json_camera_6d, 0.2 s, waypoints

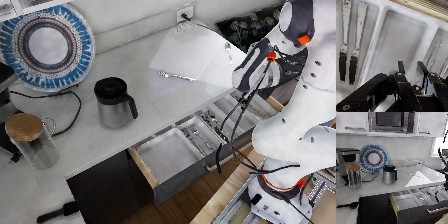R 368 -28 1281, 4 66 75, -63 60 -49, 25. Camera 936, 0 -65 -76
{"arm": {"position": [0.368, -0.028, 1.281], "rotation": [0.778, 0.451, -0.438, -0.627, 0.603, -0.493], "gripper": 0.025}}

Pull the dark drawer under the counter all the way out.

{"arm": {"position": [0.406, -0.037, 1.321], "rotation": [0.696, 0.538, -0.475, -0.718, 0.528, -0.455], "gripper": 0.024}}
